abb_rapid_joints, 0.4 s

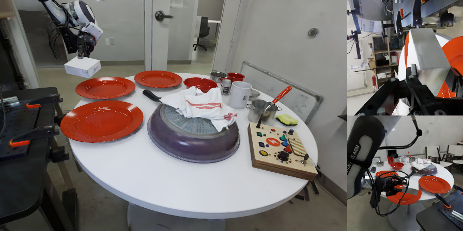R joints 65 50 -11 -93 -16 76 73, 308 272 131, -22 -91 -34, 10 33 -94, 42. Camera 315 -607 365, 39 76 -52, 90 -42 7
MoveAbsJ [64.5,50.2,-10.7,-93.0,-15.6,76.1,73.3], vmax, fine, tool0;
g_MoveTo 42.0;

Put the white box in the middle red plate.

MoveAbsJ [60.9,52.1,-11.5,-90.5,-21.5,84.3,66.6], vmax, fine, tool0;
g_MoveTo 3.0;
